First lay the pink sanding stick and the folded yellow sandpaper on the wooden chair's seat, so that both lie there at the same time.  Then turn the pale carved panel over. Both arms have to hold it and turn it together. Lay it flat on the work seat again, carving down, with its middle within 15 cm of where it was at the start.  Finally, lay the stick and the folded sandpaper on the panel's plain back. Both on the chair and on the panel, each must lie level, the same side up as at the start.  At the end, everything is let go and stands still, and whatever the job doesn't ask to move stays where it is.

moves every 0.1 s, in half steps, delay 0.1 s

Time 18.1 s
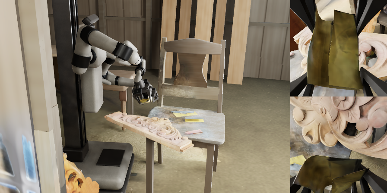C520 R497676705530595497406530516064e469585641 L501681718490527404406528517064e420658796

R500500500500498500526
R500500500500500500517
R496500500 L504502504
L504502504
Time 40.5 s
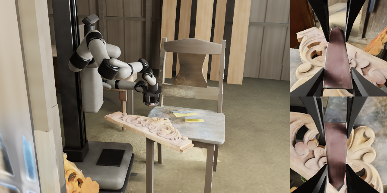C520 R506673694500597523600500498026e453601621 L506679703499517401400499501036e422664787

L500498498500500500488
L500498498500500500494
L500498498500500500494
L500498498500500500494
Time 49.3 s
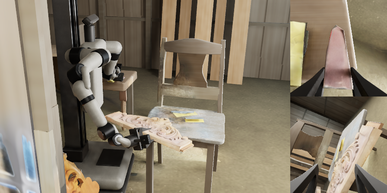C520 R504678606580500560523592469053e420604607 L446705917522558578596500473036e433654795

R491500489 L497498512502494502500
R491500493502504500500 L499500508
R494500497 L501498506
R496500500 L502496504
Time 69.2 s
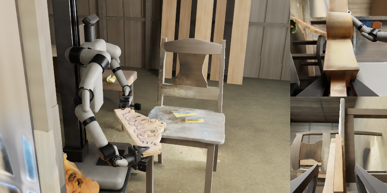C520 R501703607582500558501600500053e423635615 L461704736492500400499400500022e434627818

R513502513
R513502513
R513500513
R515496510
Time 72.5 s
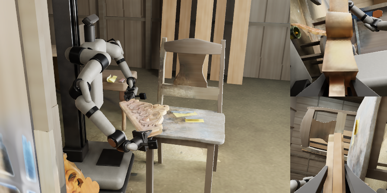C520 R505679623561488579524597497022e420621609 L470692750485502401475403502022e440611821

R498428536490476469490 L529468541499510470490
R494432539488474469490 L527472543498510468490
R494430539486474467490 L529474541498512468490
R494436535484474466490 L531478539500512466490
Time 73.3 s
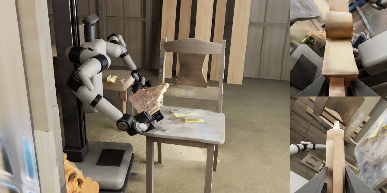C520 R502661639529486595560580494022e420610606 L483685767479511403439421504022e443604821

R486466520480476466490 L525484525504510465490
R486472516478476466490 L525484521504510467490
R485476514476476466490 L524484519504508467490
R487480510476476468490 L524486513504506467490
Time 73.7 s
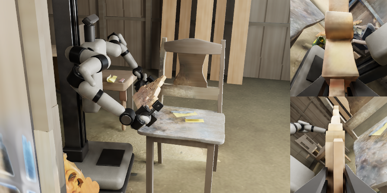C520 R500658644514496599576565492022e420606605 L488684773479519404423436505022e444602821

R489484505476478468490 L521490510504506467490
R490488503476478468490 L521490506504506467490
R494494501474480467490 L523490505504504467490
R498498496474482467490 L524490499504502467490
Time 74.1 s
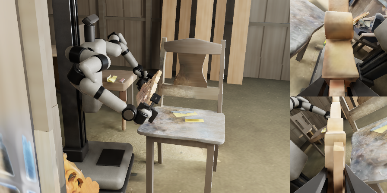C520 R498658646502509600588547494022e421603605 L492683775482526405411454504022e444601821

R499502492472484467490 L522492498504502467490
R501506490472484467490 L519494494502500468490
R503512488472484467490 L519494492502500466490
R506516485474486467490 L515496488500498468490
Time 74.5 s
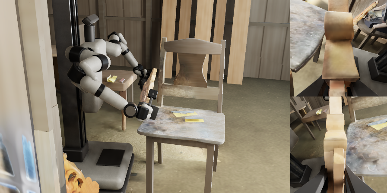C520 R498660645497527596597526496022e421601605 L496682775489532406403475503022e444601821

R506518485474488469490 L512496485498498468490
R510520479474490467490 L510496479496496468490
R513522474474490467490 L507496475494496468490
R519524470472492467490 L505494471490496467490
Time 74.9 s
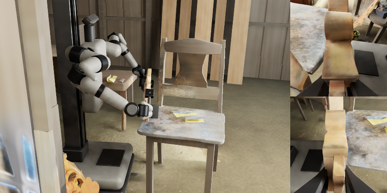C520 R499665643499542591600503499022e421604605 L499683774499535406400497500022e443603821

R518528468472494465490 L505492469490496467490
R522528467474494465490 L504492465490496465490
R524526465476496466490e476564505 L504488463488498465490
R528524465478498464490e475572509 L502488462486500465490
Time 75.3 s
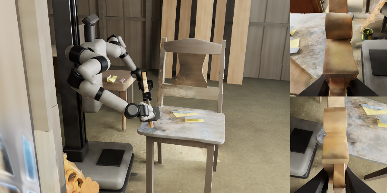C520 R504670638508556582598480504022e419610606 L500684770511531405402519495022e442608821

R522534465478500466490 L498488462486500465490
R524534463478500466490 L495490458486502465490
R536520462480502464490 L497488456486502465490
R542514459480504462490 L501484452486502463490
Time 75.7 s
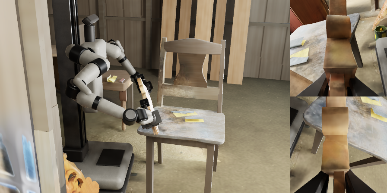C520 R508679633523562575591459506022e416623609 L501685765518524405409541493022e438617821

R544512459479506460490 L496486450488504463490
R541510457481508460490 L494488446488506461490
R541510457483508460490 L492488445490506461490
R541508457485508459490 L490492445492504463490
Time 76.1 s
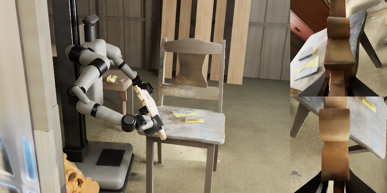C520 R515685626543562566578438508022e416634613 L503687759524518405422562492022e433629818

R540510459488510461490 L488496445494504464490
R536512462490510463490 L488508447498502466490
R534516464490510463490 L488516447500498466490e441590442
R531516468492510465490e536552548 L486520451503494470490e440586434
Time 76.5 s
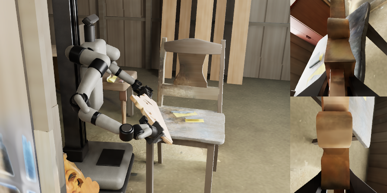C520 R520692620561553559561421507022e419645621 L503691752530515406439579493022e424643810

R527516473494510468490 L487522459503492472490
R524514481497506472490 L492524467503490473490
R522510483497506474490 L495520470505490475490
R517504486498504484490 L495510474502494486490
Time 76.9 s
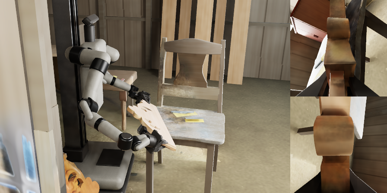C520 R523698616573542554546411507022e426651628 L502697748539513409455589493022e415656799

R505508493 L494510481
R504510496 L494514485
R502516496498500500514e505488489 L492520485498504500514
R500522496498500502512e505488489 L494526487498502502511
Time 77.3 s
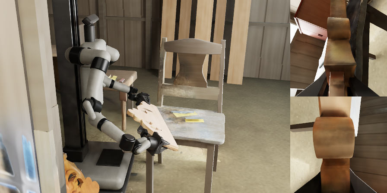C520 R525698615576538553541409506022e429651629 L502698747541510409458590491023e414659794

R496528496496500504521 L492530487502502502520
R499512492496500502510 L494510485500504498512
R505502493 L496506486500504498507e510498503
R507494491 L496498484498506498500e509496509
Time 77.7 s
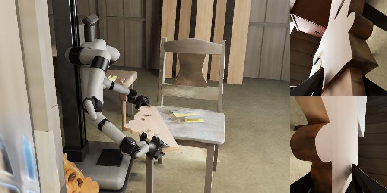C520 R523705616575540553545411505045e431650628 L502704747542512410456589492042e415661792

R505498491498500498530 L494502483498506498532
R503502492498500498530 L497504488500504498532
R503506494496500500518 L494506487500504498519
R497516492494500505500 L494504485
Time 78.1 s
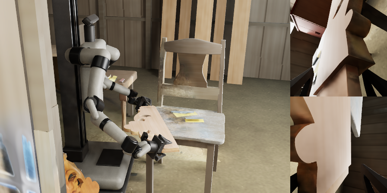C520 R525703616576537554541409505073e433649628 L502706747542513410456589492073e416661792

R491518495496500504500 L494498485498506498500
R495512492 L494494485498506498500
R495510492496500504500 L494492485498506498500
R495510492494500505500 L492494485
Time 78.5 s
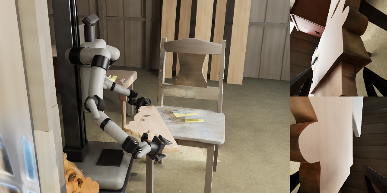C520 R525704616576537554541409505073e434648628 L502706747542513410456589492073e416661792

R495510494494500505500 L492494485
R493510495 L497494488
R496506496 L497498492
R496504496 L499498494
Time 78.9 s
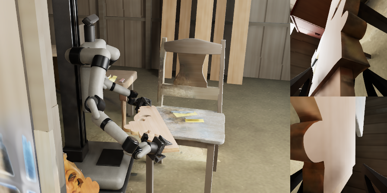C520 R525705616575539553543410506073e434648628 L501706746541512409456589492073e416661792

L500498496
hold
hold
hold
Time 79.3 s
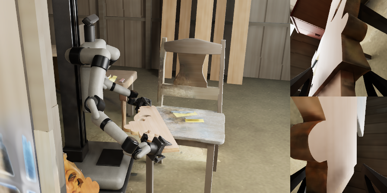C520 R525705616575540553543410506073e433649628 L501706746540512409456590492073e417661792

hold
R493496495500500500513 L497498506500500500508
R487492489500500500513 L494498515500500500508
R467482478502500500508 L488496534502500500505
R452476471 L482496550
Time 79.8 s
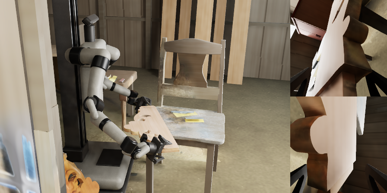C520 R522703613576539552542410506085e430649627 L500705747539511409457590492080e416661792

R442476464 L476496559
R440476467 L474496559
R457482479 L483500546
R466474484 L479500549502496504500
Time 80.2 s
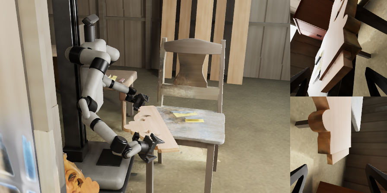C520 R512698605576540552543410507085e422648624 L496703757540512409457590493080e414658796

R466458484 L473494559502494504500
R470452485e449476474 L480498577503482506500
R479454492e448470472 L495504577501472506500
R488476499 L506512574499464506500
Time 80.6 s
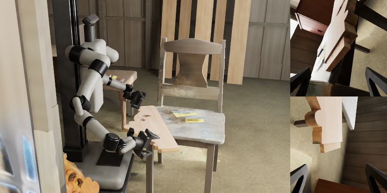C520 R508688602576539553542409506085e416646622 L493702769548512413456589488080e410656797

R492498501 L516514575498462504500e475510479
R496506500 L520510574498462502500e481516474
L520510572498462502500
Re493486489 L519510576498460502500
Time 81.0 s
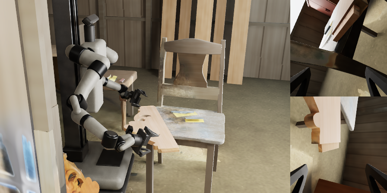C520 R506688602575540553543410507085e413644620 L497703782568511427460588475080e405657795

Re492484487 L515512581498460504500
L513510581496460504500
L511510579496462504500e492520465
L507508580496464502500e498522462
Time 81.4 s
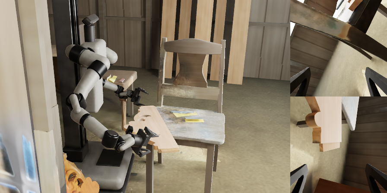C520 R506688602575540553543410507085e413642619 L500704797584511447466587464080e403658791

L507508578494464503500
L509502578494464501500
Re493486491 L505500584496462502500
Re493486491 L499504583494464503500
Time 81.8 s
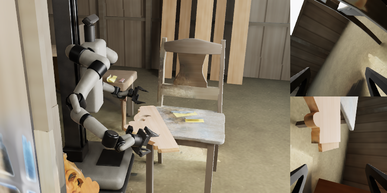C520 R507688602575539553543410506085e413642618 L502705811595509469476585453080e402661786

L497502581494466503500e507514473
L491504584492464503500e509516469
L493504581490464501500
L489504580490466501500
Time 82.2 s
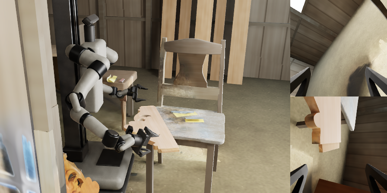C520 R506688602575540553543410507085e412641617 L501705826599509490487582444080e402663782

L486502586492466503500
L481502583490466503505
L479502581490466501505e515512476
L477502579488466501500e517512476
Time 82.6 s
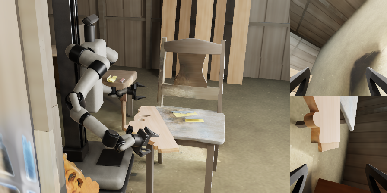C520 R507688602575540553543410507085e412641617 L498705841599509512500578438083e403665779

L475502577486466502500
L472502576486468502500
L466502576488468499500
Re495492494 L468500574488470499500
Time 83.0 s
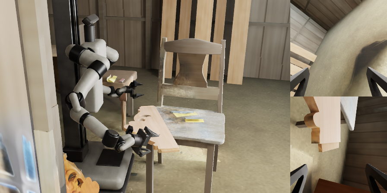C520 R507688602575540553543410506085e412640617 L493705856594511533515573433084e406666776

Re495492494 L462502575486470500500
L458504571484470500500
L458504569484470500500e519504490
L457504565484470500500
